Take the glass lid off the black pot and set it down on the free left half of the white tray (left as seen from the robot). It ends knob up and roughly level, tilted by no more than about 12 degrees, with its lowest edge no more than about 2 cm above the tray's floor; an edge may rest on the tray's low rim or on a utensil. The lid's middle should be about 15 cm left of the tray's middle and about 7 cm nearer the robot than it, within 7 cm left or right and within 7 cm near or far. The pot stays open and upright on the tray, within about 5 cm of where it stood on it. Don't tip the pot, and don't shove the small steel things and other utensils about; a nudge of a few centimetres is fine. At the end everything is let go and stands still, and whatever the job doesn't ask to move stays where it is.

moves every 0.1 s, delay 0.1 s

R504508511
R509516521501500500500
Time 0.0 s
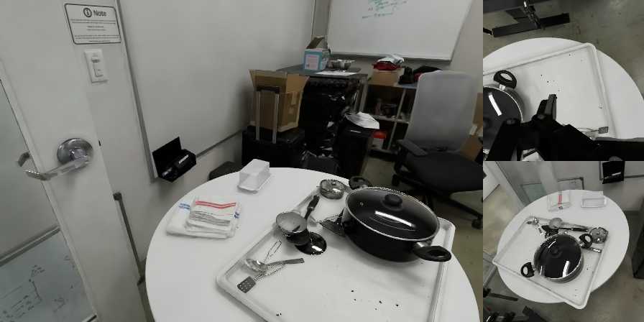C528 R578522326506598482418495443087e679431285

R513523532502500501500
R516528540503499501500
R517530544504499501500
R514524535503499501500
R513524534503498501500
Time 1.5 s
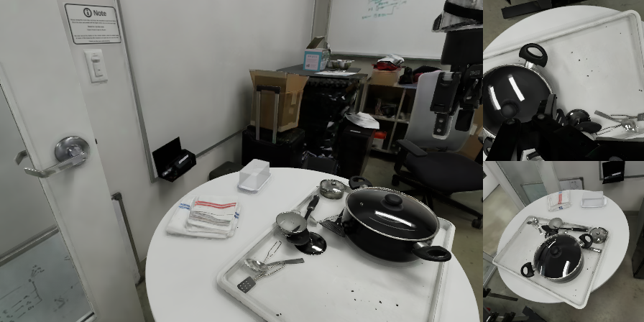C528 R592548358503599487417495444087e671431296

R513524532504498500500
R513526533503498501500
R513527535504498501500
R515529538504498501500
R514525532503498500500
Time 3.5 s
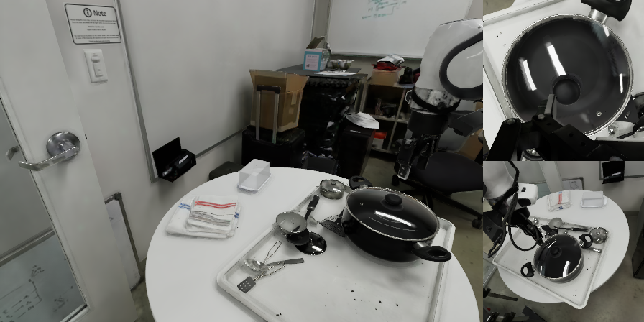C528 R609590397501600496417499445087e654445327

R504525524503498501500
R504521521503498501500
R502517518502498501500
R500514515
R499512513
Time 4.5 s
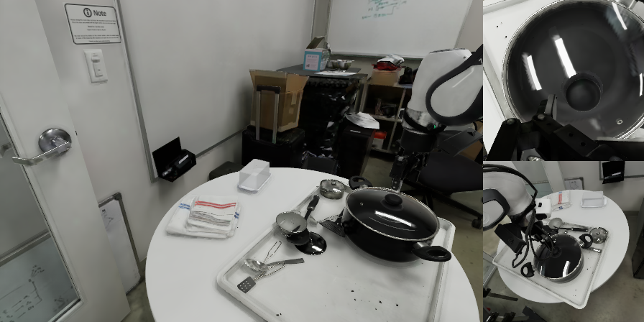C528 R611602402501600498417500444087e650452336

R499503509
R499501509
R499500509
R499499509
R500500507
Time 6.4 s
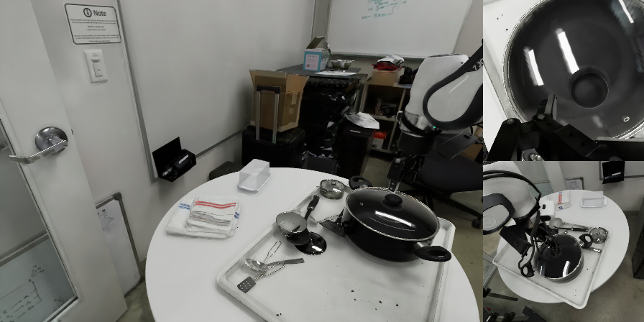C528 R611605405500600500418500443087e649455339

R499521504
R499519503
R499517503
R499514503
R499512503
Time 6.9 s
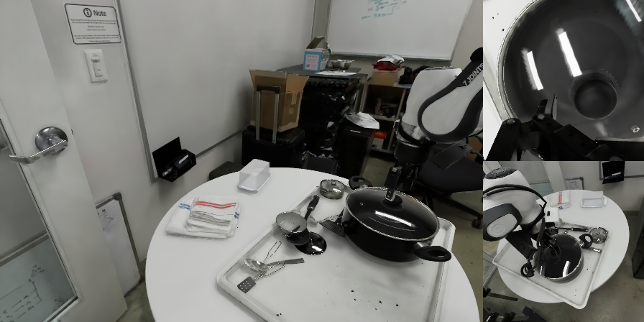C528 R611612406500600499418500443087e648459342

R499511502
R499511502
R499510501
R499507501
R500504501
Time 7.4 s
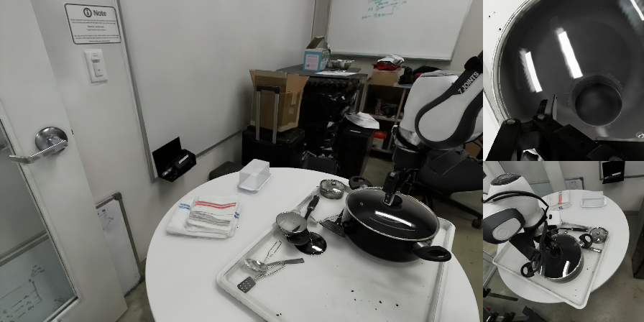C528 R611615406500600499418500443087e647461344

R500502502
hold
hold
hold
hold
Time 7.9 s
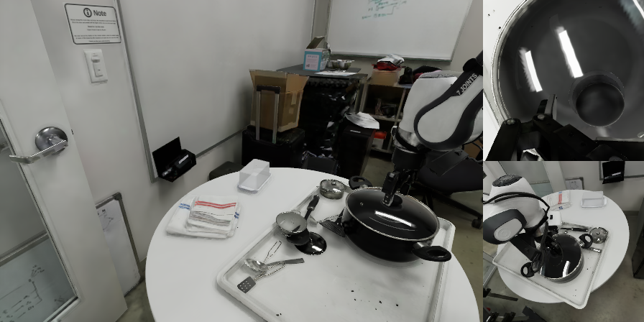C528 R611616407500600500418500443087e646462344

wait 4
R500500500500500500460
R500500499500500500460
R500500499500500500460
R500500499500500500460
R500500499500500500460
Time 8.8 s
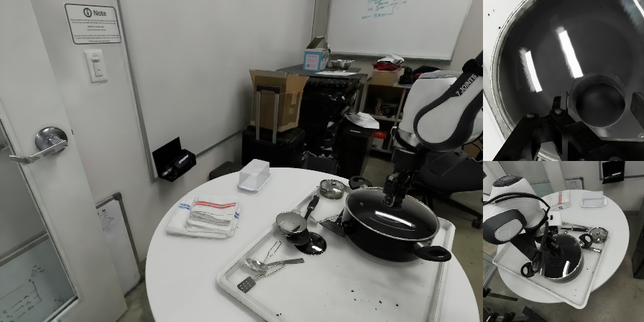C528 R611616407500600499418500443060e646462345

R500500499500500500460
R500500499500500500460
R500500499500500500460
R500493499500500500460
R500487499
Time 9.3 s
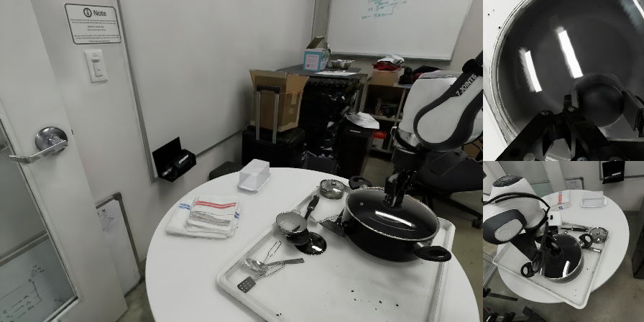C528 R611616407500600499418500443046e646462344

R500477499
R500468499
R499461497
R498456494
R500462491
R501469490
R502477489
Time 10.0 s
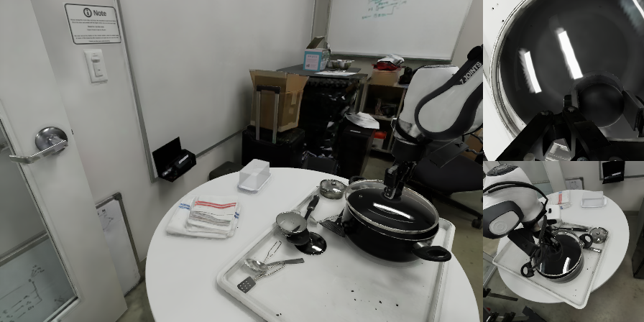C528 R610610408499600501418500443046e648459342

R503481490
R503483490
R502483491
R502483493
R501485496
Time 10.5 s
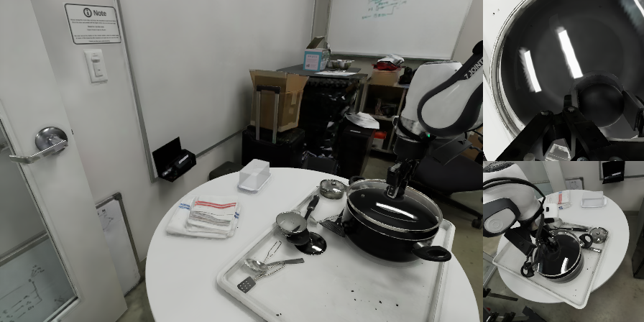C528 R610608406500600499418500442046e648457341

R501490499
R502496500
R502501502
R501504502
R500504502
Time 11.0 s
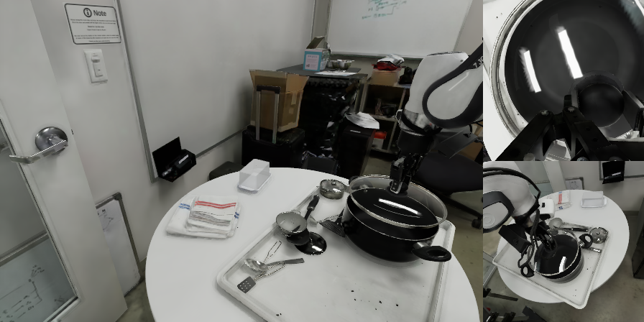C528 R610604405500600499418500442046e650454338

R499504503
R498504503
R498504503
R499504503
R493499495
R487494488
R478490477
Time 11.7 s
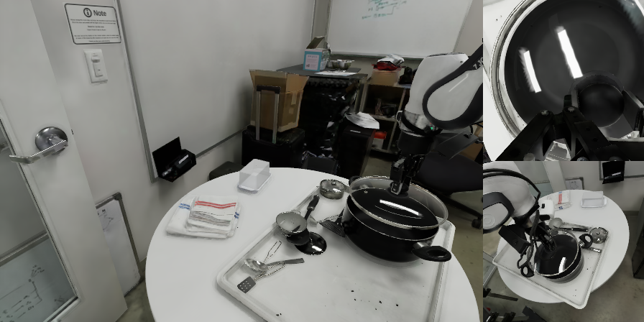C528 R610604404500600499418500443046e649454337

R474487468
R479486470
R480484466
R481483465
R481483463
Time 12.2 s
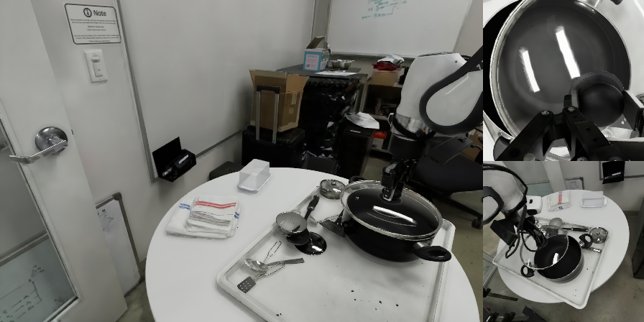C528 R600603395501600499418500443046e645452333

R479485460
R477486459
R477488460
R476490460
R476492460
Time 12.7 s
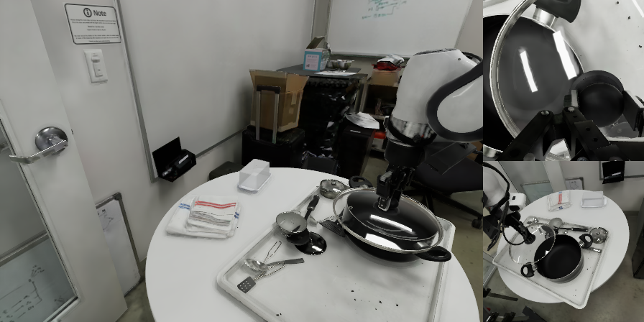C528 R590601381502600498418500443046e642450326

R476493461
R475496461
R474499461
R475500463
R475507464
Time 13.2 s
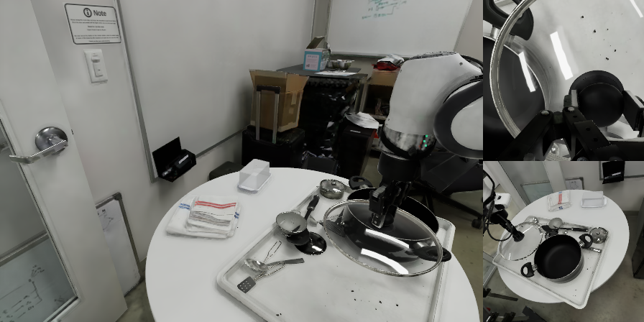C528 R580601366502600498418501443046e638449321

R475513465
R476518468
R480530474
R483539481
R485543487
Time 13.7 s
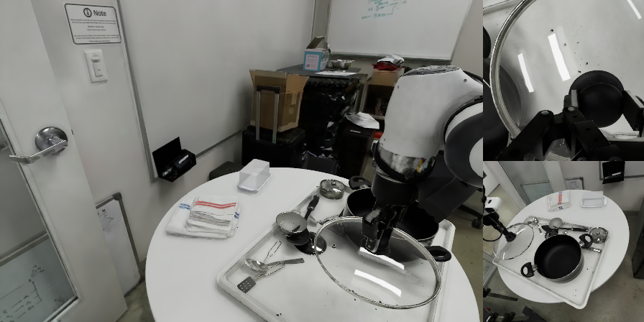C528 R572606353502600499418501443046e633452317

R487548495
R489550500
R490550503
R491548503
R491543503
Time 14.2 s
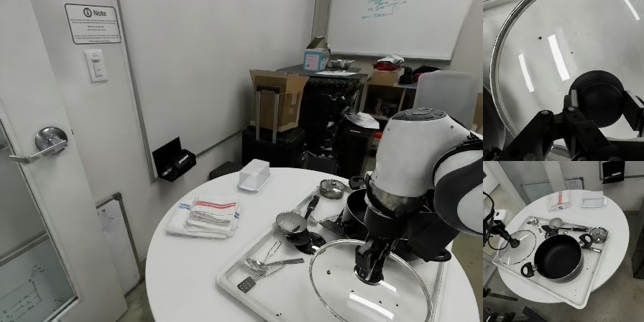C528 R571622350502600499418501443046e623462320

R491537503
R491528502
R491522502
R492518502
R492515501
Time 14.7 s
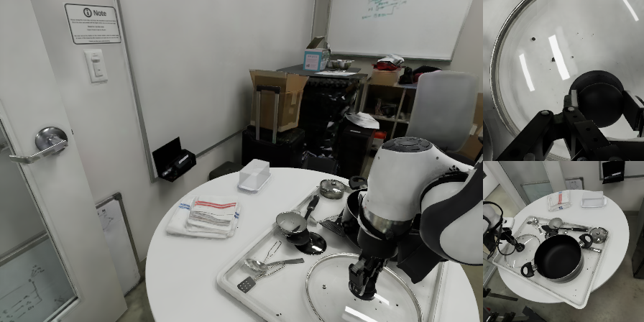C528 R571634350502600499418502443046e618472323

R493514500
R494513500
R495511500
R495511499
R495511499
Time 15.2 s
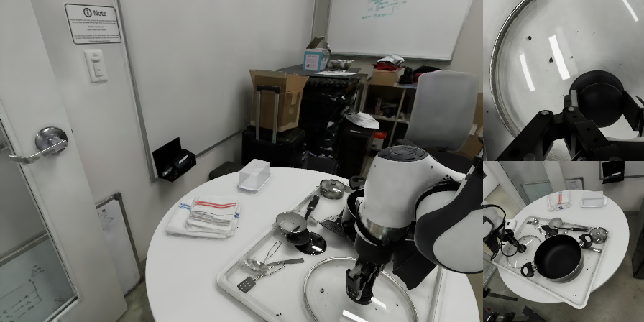C528 R570638350502600500418502443046e616475324

R495509499
R495507499
R495505499
R495505499
R496504499
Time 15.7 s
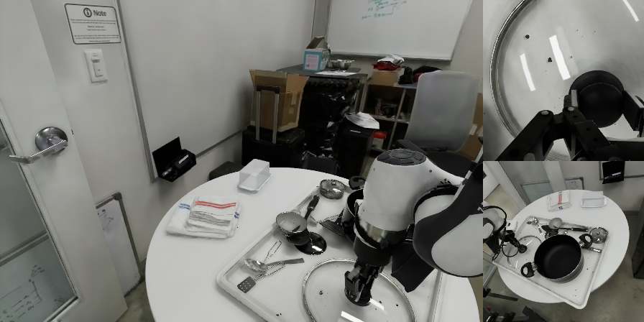C528 R569639351502600500418501443046e615477324

R498504498
R499504498
R500503499
R501503499
R501503499
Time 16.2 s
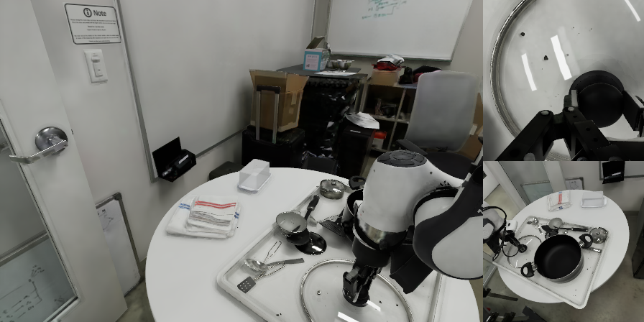C528 R568640350500600500418500443046e615477324

R501503499
R501502499
R501502499
R501502499
R501502499500500500540
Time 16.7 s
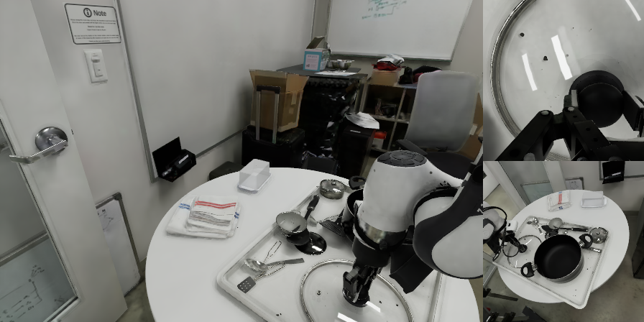C528 R569640350500600500418500443046e615478325

R501501499500500500540
R501500499500500500540
R500498501500500500533
R500487502501500500525
R499477503501500500516
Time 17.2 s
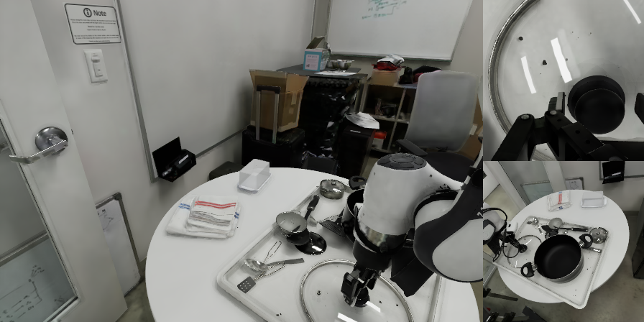C528 R569641350501600499418500443071e615478325

R500458502501500500507
R501440502
R505430500
R511426497
R515436494
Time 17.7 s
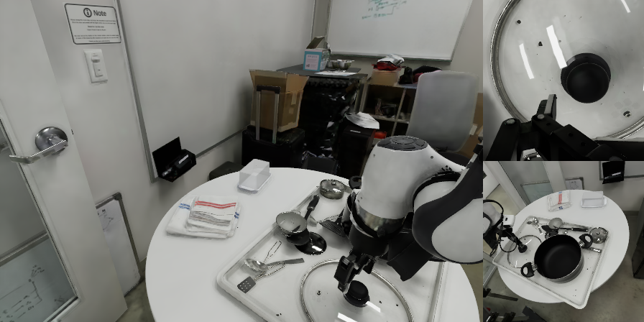C528 R565631352498600501418499443087e618472323

R518448493
R518465493499500497500
R518477493499500497500
R516484494
R515487495
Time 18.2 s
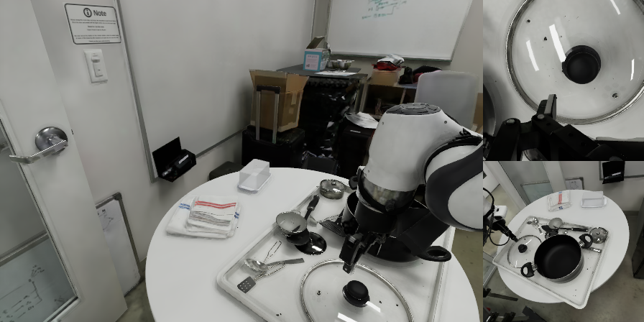C528 R565619352498600501418499443087e624462320

R513487495
R512487496
R510487497
R507489499
R505492500
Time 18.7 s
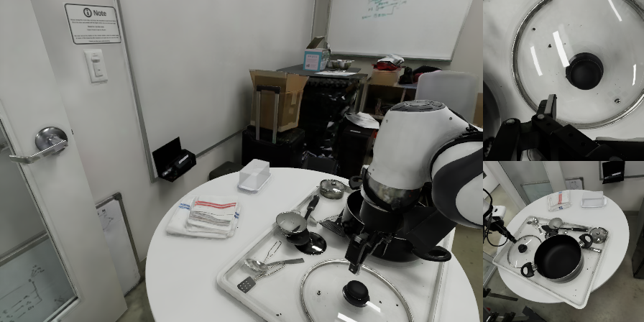C528 R568617350500600500418500443087e625460319

R502497501
hold
R499503500
R498504500
R498504500
R498503500
R498503501
R498503501
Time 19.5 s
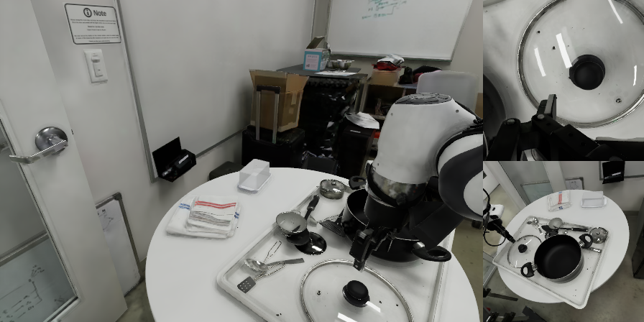C528 R569615350500600500418500443087e627457318

R498503501
R498503501
R498503501
R497502501
R497502502
R496501502
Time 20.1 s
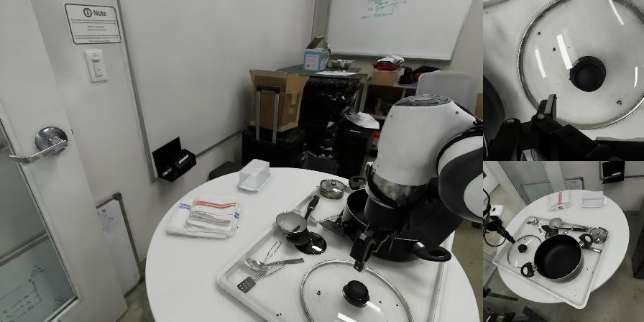C528 R570615350501600500418501443087e627458318

R497501502
R498500501
hold
hold
hold
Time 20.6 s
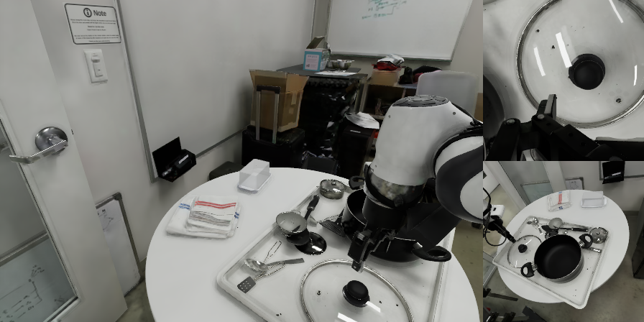C528 R569615350501600500418501443087e626458319

hold
hold
hold
hold
hold
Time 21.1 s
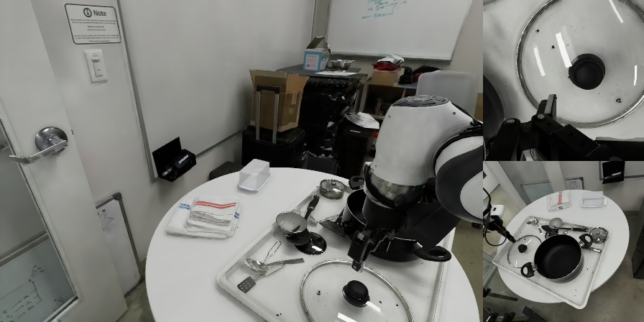C528 R569615350501600500418501443087e626458319

hold
hold
hold
hold
hold
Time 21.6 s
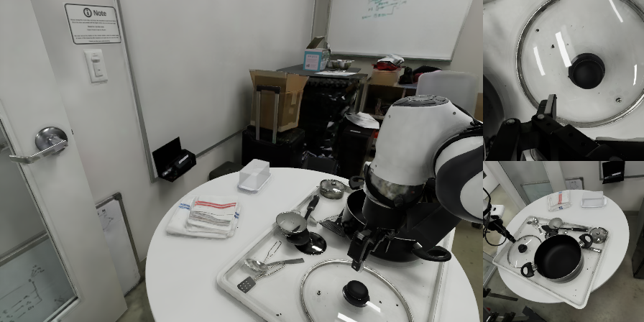C528 R569615350500600500418500443087e626458319

done
